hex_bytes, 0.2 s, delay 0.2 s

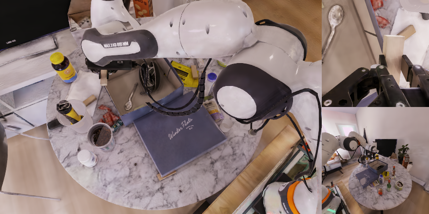R -240 699 494, -25 96 -10, -95 -27 -15, 27. Camera 884, -1 89 45, 100 1 0

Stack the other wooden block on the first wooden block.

8408C586E7B47C08EAFEB
